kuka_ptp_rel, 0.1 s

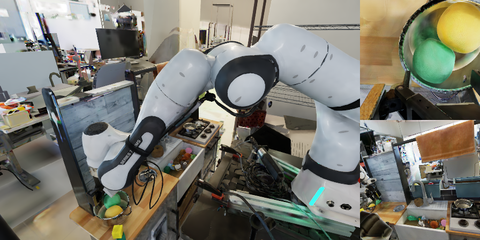R joints 37 65 -11 -79 3 150 24, 659 327 75, 16 -5 -99, -9 99 -7, 78. Camera 143 604 669, 49 -75 -44, -84 -54 0

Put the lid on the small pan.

PTP_REL {A1 -1.26, A2 -2.94, A3 0.22, A4 -3.78, A5 0.55, A6 1.90, A7 -0.60}
GRIP(37.3)
